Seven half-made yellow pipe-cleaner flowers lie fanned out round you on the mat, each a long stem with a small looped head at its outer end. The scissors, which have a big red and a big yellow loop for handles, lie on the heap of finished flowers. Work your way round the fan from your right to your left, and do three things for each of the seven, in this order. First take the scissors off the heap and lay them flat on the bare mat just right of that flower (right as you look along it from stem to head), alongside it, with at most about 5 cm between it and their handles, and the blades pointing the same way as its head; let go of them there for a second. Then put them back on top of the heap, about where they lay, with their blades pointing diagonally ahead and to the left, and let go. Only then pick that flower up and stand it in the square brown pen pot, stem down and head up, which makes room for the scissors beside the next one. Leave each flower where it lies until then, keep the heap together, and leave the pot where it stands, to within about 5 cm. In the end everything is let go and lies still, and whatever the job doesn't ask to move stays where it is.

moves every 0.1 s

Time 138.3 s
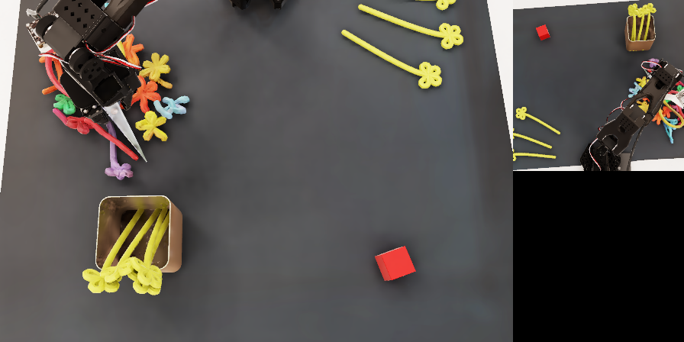C576 R459633299500600501582500557024

R500510501
R500505500
R499502499
R497500498
R498500499500500500476
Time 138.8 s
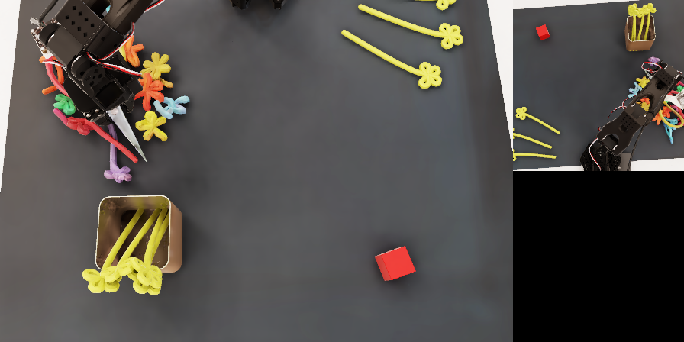C576 R459636299501600501582498557020

R499499499499500501476
R500500500500500500485
R500500500500500500485
R500499500499500501485
R500500500
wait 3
R500490499
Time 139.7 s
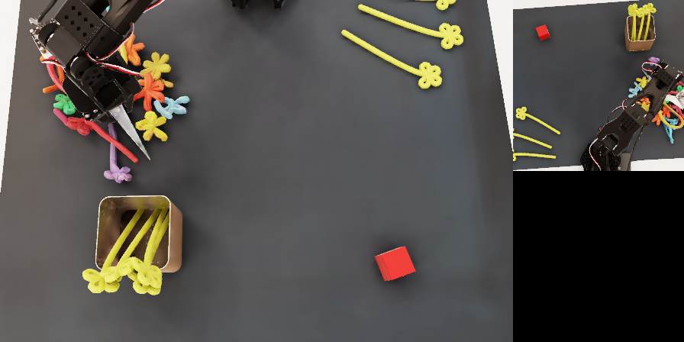C576 R459635299501600501582498557016

R500481498499499501490
R506474496499498501490
R510471493499497501490
R521479490499495502490
R529489488498494502490
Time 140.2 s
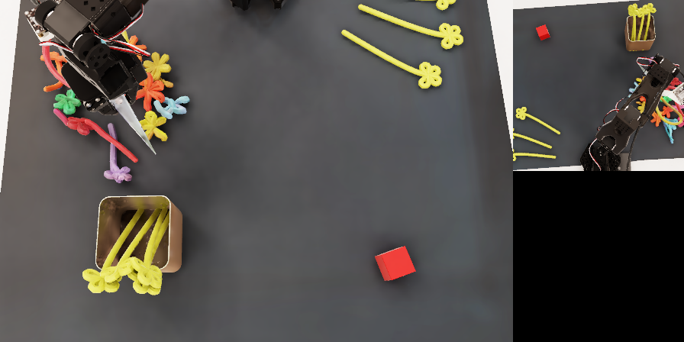C576 R465625297500600501581500559016

R533494491499494501490
R533496492499494501490
R533496492499494501490
R533496492498494501490
R533497492498494501490
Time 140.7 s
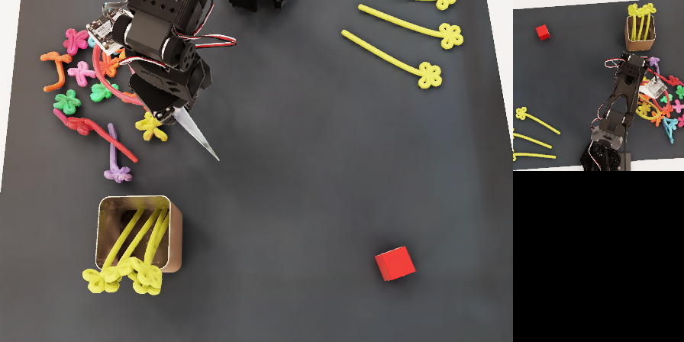C576 R482623294499600500576501565016

R533497492498493501490
R534498493498493501490
R534498493498493500490
R534498495498493500490
R534499496498493500490
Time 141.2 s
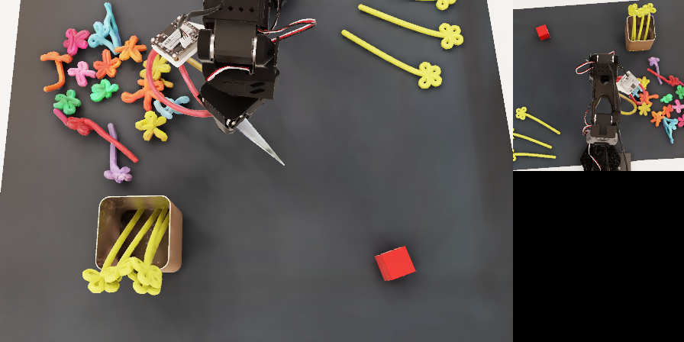C576 R499623291498600497569503572016

R534500498498493500490
R534499499498493500490
R534500500498493499490
R534501501498493499490
R534502504499494499490
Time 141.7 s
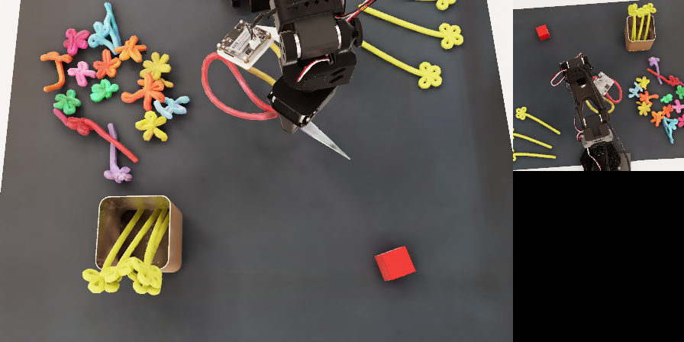C576 R516623292500600494562505578016

R534503505500494499490
R535505504500493499490
R535505503499493499490
R534505503499494498490
R534506503499495498490
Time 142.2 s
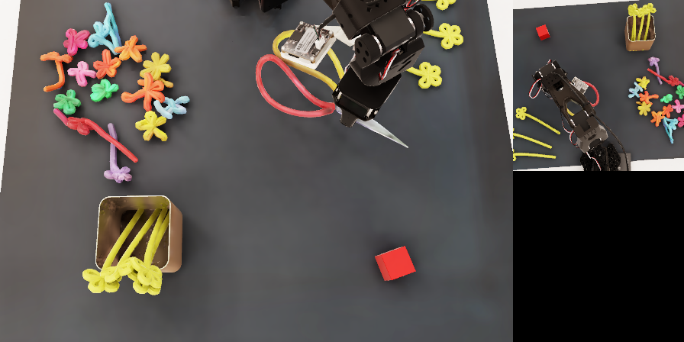C576 R531626295501600495555503583016

R532509505499495499490
R527509506500496499490
R520507505500496499490
R512509502499497499490
R506511501
